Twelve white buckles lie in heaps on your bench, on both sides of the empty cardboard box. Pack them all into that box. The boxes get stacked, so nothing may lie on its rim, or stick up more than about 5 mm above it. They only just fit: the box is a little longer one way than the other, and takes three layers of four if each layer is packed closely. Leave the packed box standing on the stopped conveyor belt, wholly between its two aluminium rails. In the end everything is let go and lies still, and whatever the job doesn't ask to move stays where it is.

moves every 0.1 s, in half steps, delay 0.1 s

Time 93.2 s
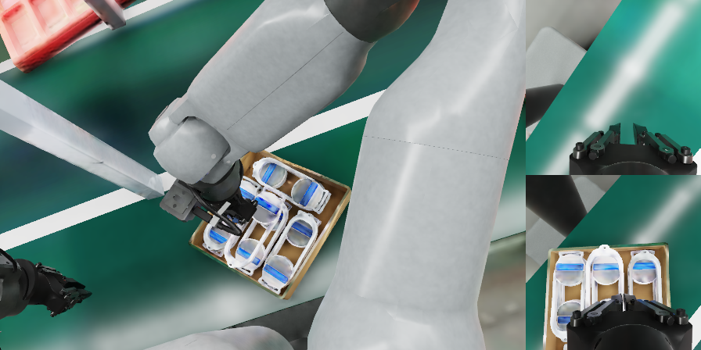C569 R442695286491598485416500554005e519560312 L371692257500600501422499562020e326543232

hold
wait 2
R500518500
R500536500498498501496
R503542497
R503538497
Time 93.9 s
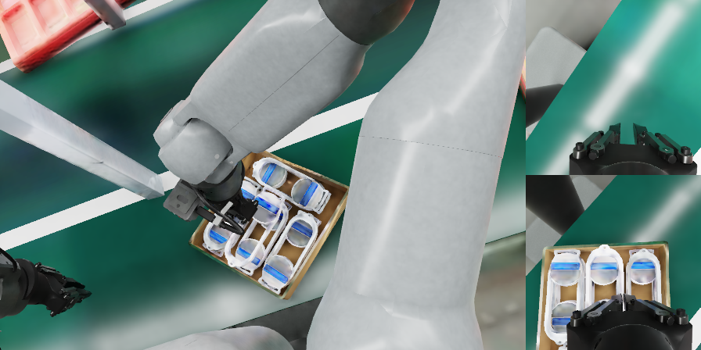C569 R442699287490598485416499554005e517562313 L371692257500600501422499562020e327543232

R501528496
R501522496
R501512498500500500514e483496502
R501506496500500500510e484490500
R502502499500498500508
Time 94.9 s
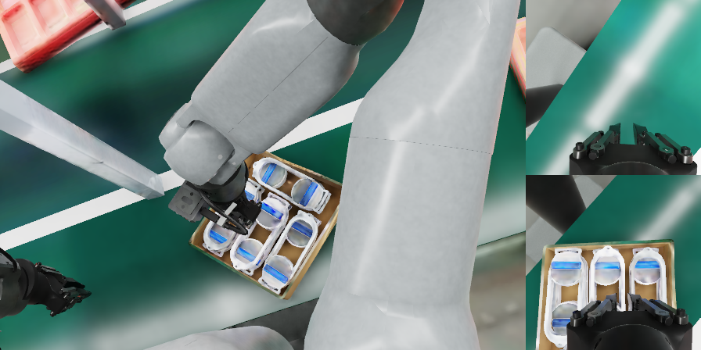C569 R443699286491598484415501553019e516560313 L371692257500600501422499562020e327543232

R540448511504502501500
R553460512504502499500
R563474511e558468464
R563482511502502499500
R570492511503502497500
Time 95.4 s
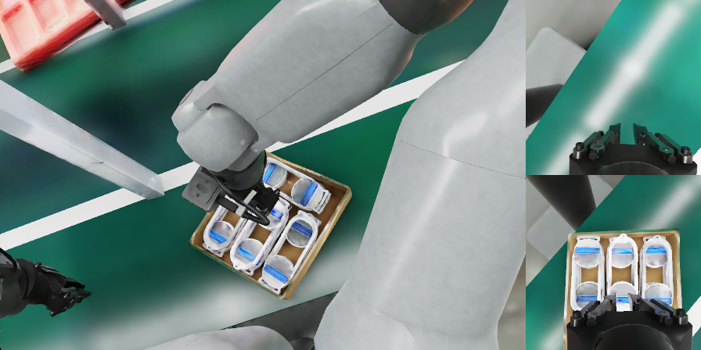C569 R454689289492599487416500553020e529551305 L371692257500600501422499562020e327543232

R568496508503502497500
R568498508503502497500
R566498508e570506457
R541498503e552510471
R533498501502504501500
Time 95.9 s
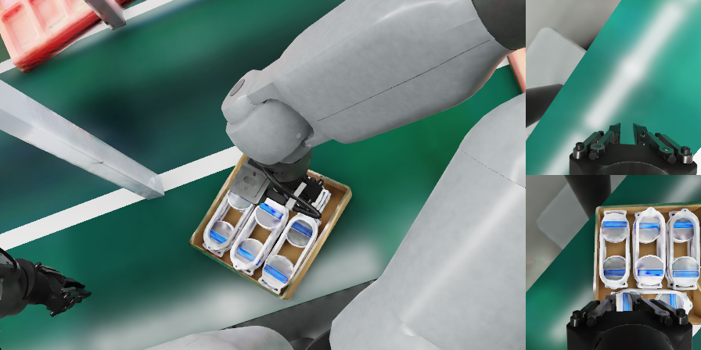C569 R470689292494599490416501554020e542549296 L371692257500600501422499562020e327543232

R537498502
R539500500
R527500501
R521500500
R518500501501500498500
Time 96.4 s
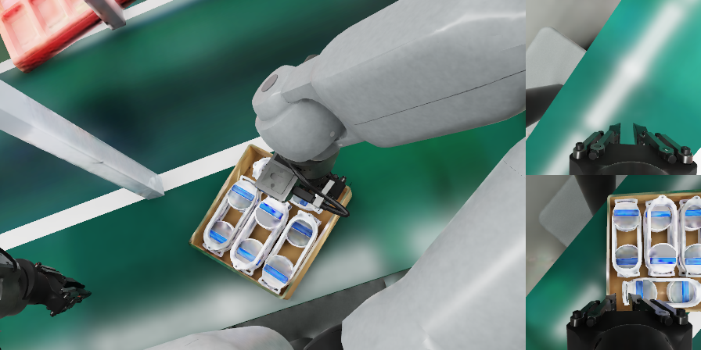C569 R478688293494599492416500555020e550550290 L371692257500600501422499562020e327543232

R518500501
R515500500e521506485
R513500497e521508485
R509500496
R511500499
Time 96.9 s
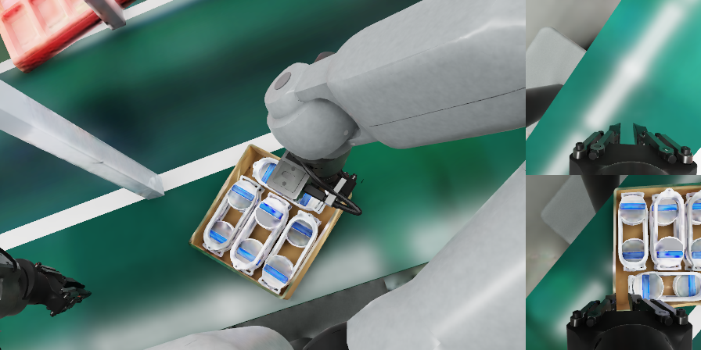C569 R482688294495600492416500555020e553551288 L371692257500600501422499562020e327543232

R511500499
R509500498
R504500499
hold
hold
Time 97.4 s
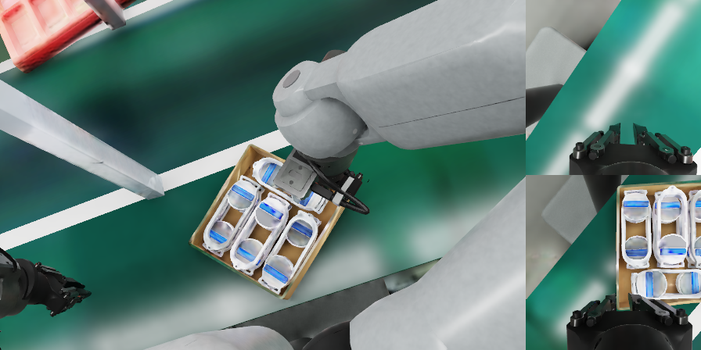C569 R484688294495600492416500555020e555551287 L371692257500600501422499562020e327543232

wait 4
R495516486
R489534474
R485548463
R486554461500498500500
R490554468
R495550474
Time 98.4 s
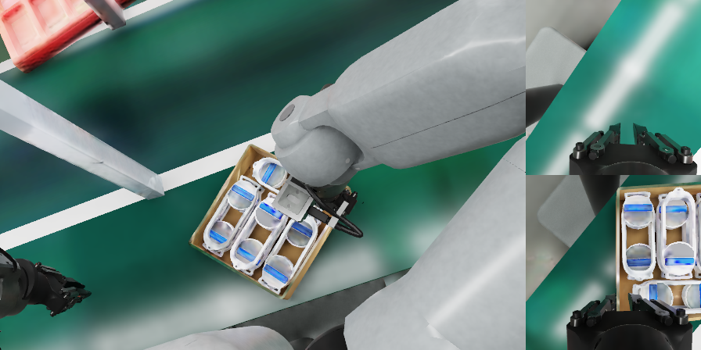C569 R481698289494600493417499555020e551556293 L371692257500600501422499562020e327543232

R497544487
R500538492
R499530496
R499522498
R498512501500500500481
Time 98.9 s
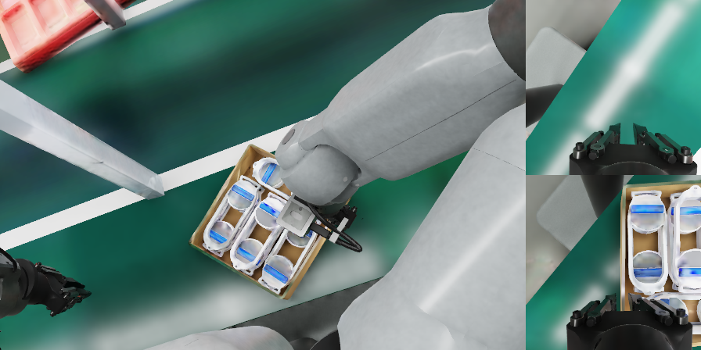C569 R480707286495600492416500555020e546561300 L371692257500600501422499562020e327543232

R495504505500500500481
R495500505500500500488
R495500503
R497488503
R497476503
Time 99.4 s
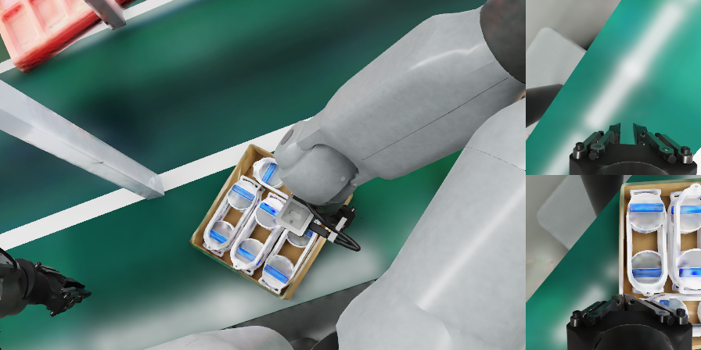C569 R480707286495600492416500555004e545562300 L371692257500600501422499562020e327543232

R488466520
R482462536502502501497
R484474535
R490488520e508498494
R498496501e507504496
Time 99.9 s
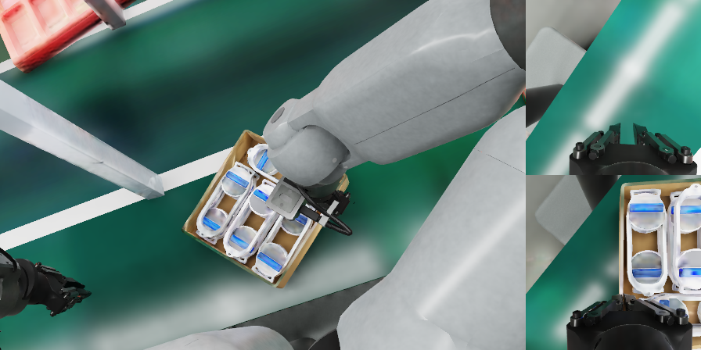C569 R479701291496600493417501556004e546558298 L371692257500600501422499562020e327543232

R494498500
R494498500
R496500501
hold
hold
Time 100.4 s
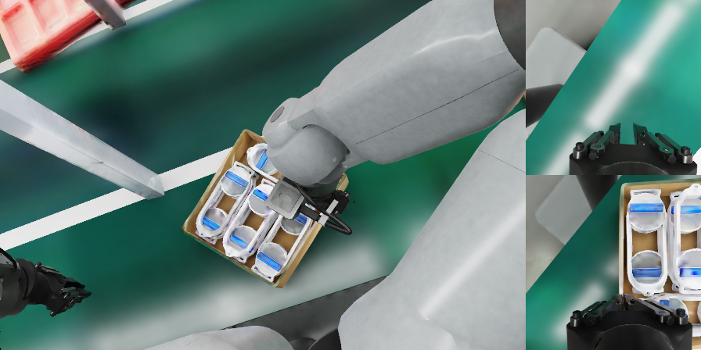C569 R478701291495600493417500556004e546559298 L371692257500600501422499562020e327543232

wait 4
R491494526500502500497
R483490555500506500497
R477492577502506501497
R479496575502506501497
R480500571500508500497
R480500573500508500497
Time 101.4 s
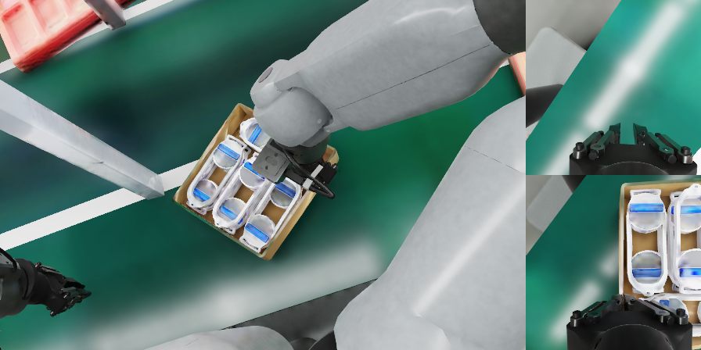C569 R474700304494600493420500559004e543558300 L371692257500600501422499562020e327543232

R478500573500508500497
R478500573501508498497e480516519
R478500573501508498497e480518519
R476500572502510501497
R478500571500510500497
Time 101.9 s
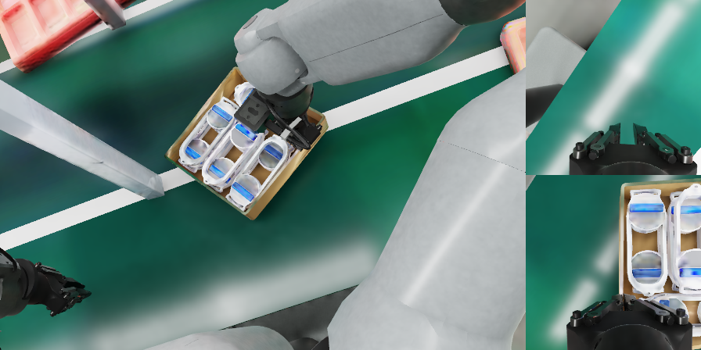C569 R468700321494600493424500565004e537561305 L371692257500600501422499562020e327543232

R478500571500510500497
R477500575500510500497
R478500573500508500497
R478500573502508501497
R478498573502510501497
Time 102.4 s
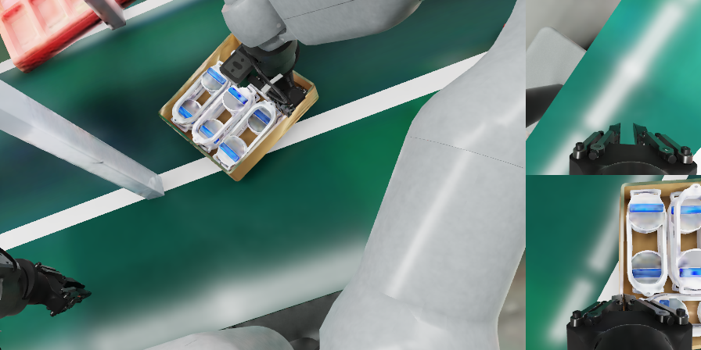C569 R463700339493600494430500571004e530564309 L371692257500600501422499562020e327543232

R476498570500510500497
R476500572500508500497
R476502572500506500497
R478502573501508498497
R479504567501508498497e464532517
